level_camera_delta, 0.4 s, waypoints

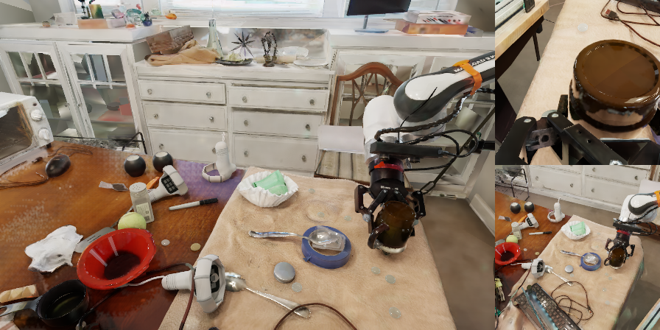R 305 443 448, -12 55 -83, -99 -4 12, 73. Camera 511, 0 52 86, 100 0 0

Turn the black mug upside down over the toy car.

R504507507497499496460
